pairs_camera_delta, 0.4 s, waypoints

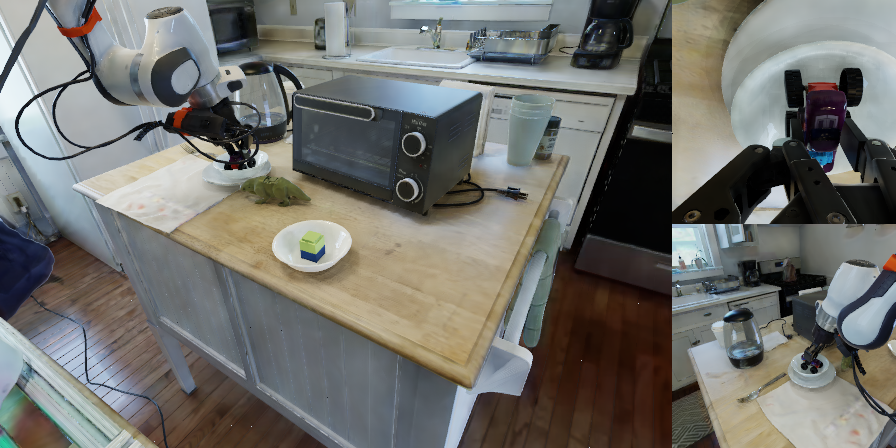R -241 -173 928, 18 58 79, -93 -15 33, 34. Camera 413, -4 -83 -55

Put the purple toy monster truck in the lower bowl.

position x=+0 y=+2 z=+8 rotation rx=+0.4 ry=-0.4 rz=+0.2 grip=-34
